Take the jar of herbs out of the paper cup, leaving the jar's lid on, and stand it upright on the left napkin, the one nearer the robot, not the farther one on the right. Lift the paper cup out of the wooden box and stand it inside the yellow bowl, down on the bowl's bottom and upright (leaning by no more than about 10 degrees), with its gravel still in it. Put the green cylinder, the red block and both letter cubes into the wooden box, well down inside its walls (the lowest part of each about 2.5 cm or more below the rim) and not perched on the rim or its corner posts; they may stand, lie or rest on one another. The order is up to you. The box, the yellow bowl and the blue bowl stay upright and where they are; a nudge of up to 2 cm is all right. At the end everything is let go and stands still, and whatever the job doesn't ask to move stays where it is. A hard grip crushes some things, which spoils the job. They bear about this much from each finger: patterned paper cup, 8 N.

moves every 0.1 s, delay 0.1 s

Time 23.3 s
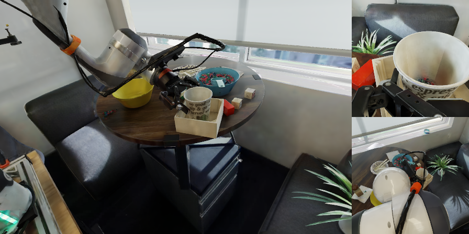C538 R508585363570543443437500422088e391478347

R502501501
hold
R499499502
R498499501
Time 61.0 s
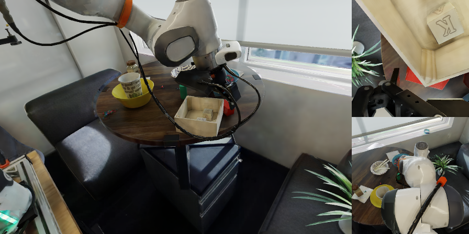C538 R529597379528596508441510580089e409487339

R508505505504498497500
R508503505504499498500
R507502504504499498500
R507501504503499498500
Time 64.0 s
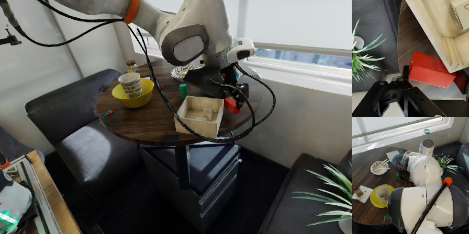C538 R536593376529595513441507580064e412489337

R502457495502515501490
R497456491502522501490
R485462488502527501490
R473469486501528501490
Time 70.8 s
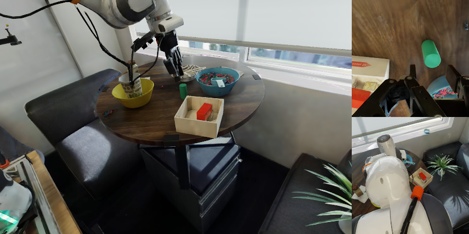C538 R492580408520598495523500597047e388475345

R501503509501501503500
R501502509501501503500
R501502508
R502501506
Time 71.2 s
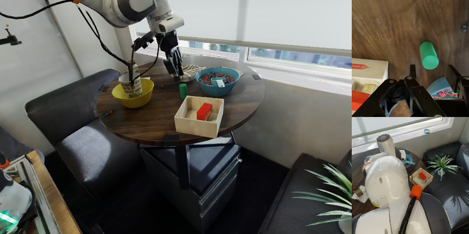C538 R492580409518598495524500597047e388476346

R502501502
R502500499
R501500498
hold
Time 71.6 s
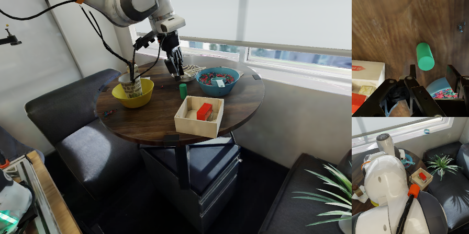C538 R493581411517598495525500597047e389477347

hold
hold
hold
hold
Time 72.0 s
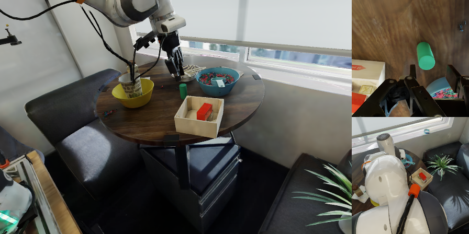C538 R493581410517598495524500597047e389477347

hold
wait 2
R500509499
R502519499
R503525499
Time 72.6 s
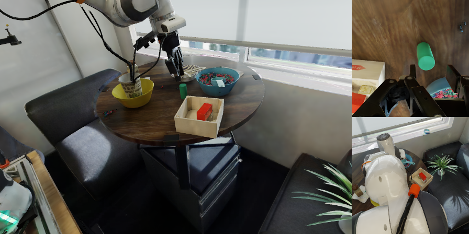C538 R493581410517599496524500597047e390478347

R505529499
R507527500
R507524501
R507519501
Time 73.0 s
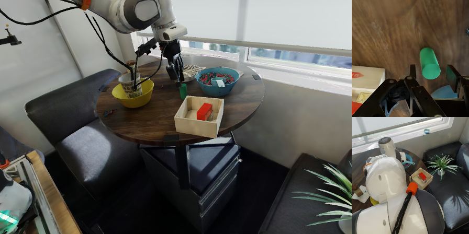C538 R493588410515599495524502597047e391479349

R506515502
R506512502
R505510502
R505509502
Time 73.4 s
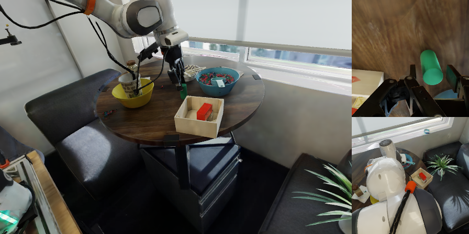C538 R493591409515599495524502597047e392481350

R504507502
R504506502501499498460
R504505502501499498460
R504505502501499498460
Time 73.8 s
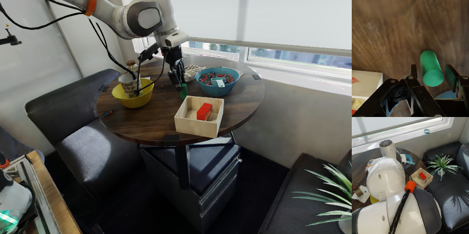C538 R493592410515599495524502597039e392481350

R504505501501500498466
R504493496501500499472
R503480491501500499472
R503461483500502500472
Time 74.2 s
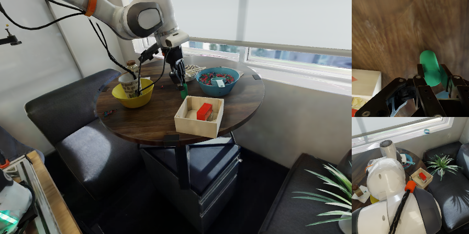C538 R494592410516599495524501597028e392481350

R502443478500504500490
R501433466500506500490
R500430456499507501490
R500446448498508501490
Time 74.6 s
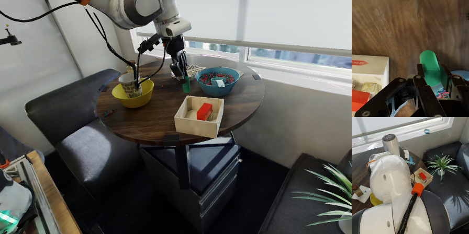C538 R497580405517598497527498596028e391477346

R499463444497507501490
R497480446497506501490
R496491446497506501490
R495495445497506501490
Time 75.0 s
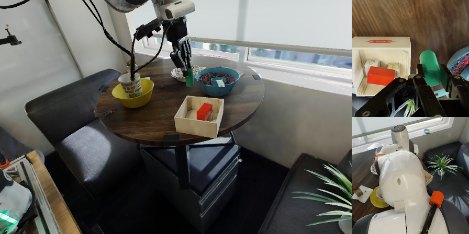C538 R500569391517599496534498594028e388472338

R496495448497505501490
R497499451498505500490
R497504454499505500490
R496513467499504499490
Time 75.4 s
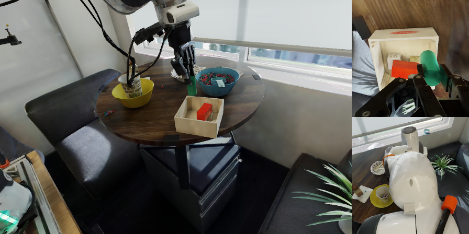C538 R502570378515599494540500592028e387471334

R496521479499503499490
R495523490
R496523496
R498522498
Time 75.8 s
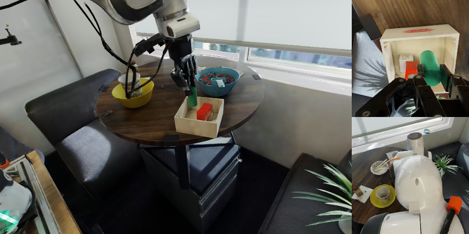C538 R501577371515599494542500591028e388470333

R500521499
R500519500
R501517501
R501515501
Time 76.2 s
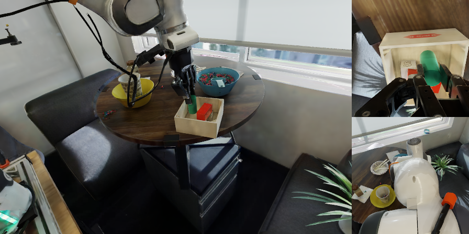C538 R501584371515599493542500591028e389472334

R501513501
R501512501
R501511501
R501510501
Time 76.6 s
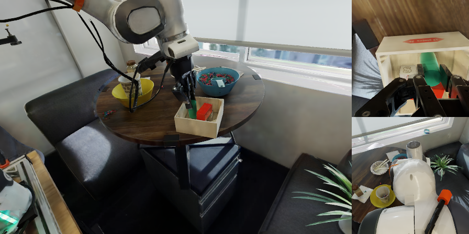C538 R500588371515599493542500591028e390473336

R501509500
R501506500
R501503500
hold
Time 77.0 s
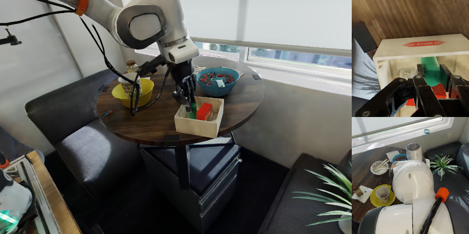C538 R500591371515599493542500591028e391473337

hold
R501501500500501500514
R501501500500501500512
R501488500500501500512
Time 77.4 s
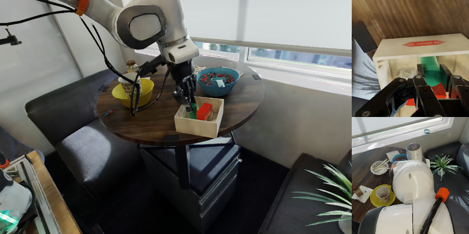C538 R501591371515599493542500591032e391473337

R501473500500501500505
R498454498
R494439495
R484432486
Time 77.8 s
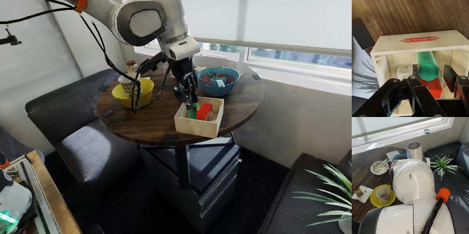C538 R502587372516598494542499591040e390473336

R477431478
R473440474498501501540
R471450473498501501540
R474468479498501501540
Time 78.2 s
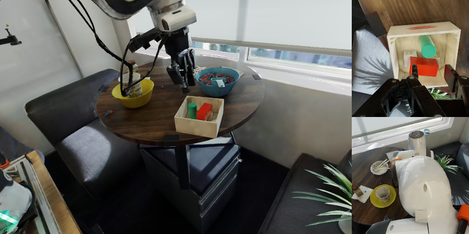C538 R500570368517598495542498591047e384468328

R479482485498501501537
R484492489497501501527
R488496491497502501517
R490496493497502501508
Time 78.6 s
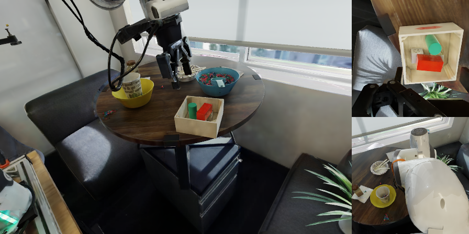C538 R496565366517599495542497591084e380465323

R492494494497502501500
R492493495
R494494496
R497495497
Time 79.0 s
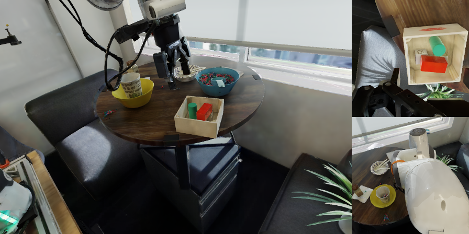C538 R495564364516598493543500590088e379465323

R498498498
hold
hold
R501502501
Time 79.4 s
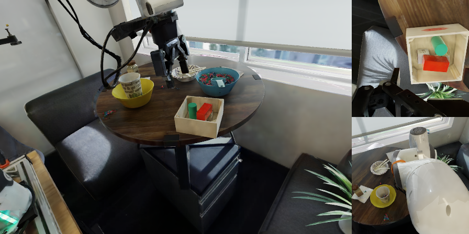C538 R494563364515598492543500590088e378465322

R502501501
R502501501
R502501501
R502501501
R502501501
R502501501
R502501501
R502501501
R502501501
R502501501
R502501501
R502501501
R502500501
R502500501
R503499501
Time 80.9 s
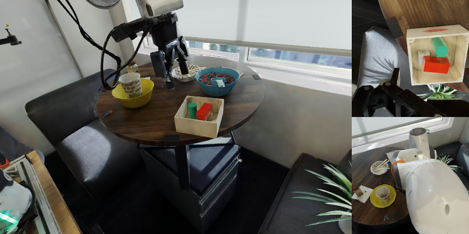C538 R493564364515599492543501590088e378465322

R503499501
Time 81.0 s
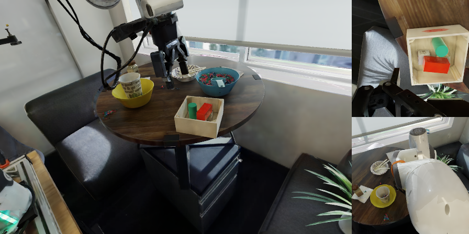C538 R493564364515599492543501590088e378465322

done
